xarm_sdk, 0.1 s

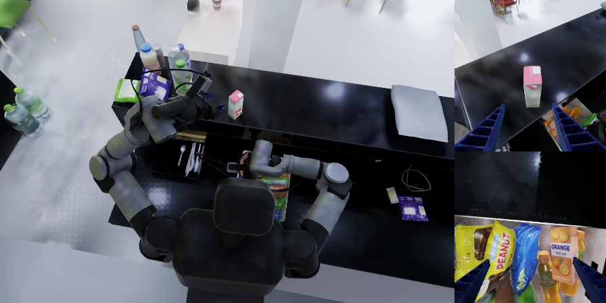R 364 -50 163, 14 20 -97, 99 2 14, 103. L 460 88 582, 70 -54 -47, -61 -79 -1, 60. Camera -132 10 1352, 46 3 -89, 10 -100 2
right.set_servo_cartesian([364.4, -50.2, 162.6, 171.7, -11.3, 92.8])
right.set_gripper_position(850)
left.set_servo_cartesian([460.4, 88.4, 582.2, -179.3, -62.0, -38.2])
left.set_gripper_position(492)

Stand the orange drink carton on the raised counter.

right.set_servo_cartesian([392.4, -65.3, 176.5, 166.0, -6.4, 92.2])
left.set_servo_cartesian([460.5, 88.6, 582.1, -179.3, -62.1, -38.3])
left.set_gripper_position(496)
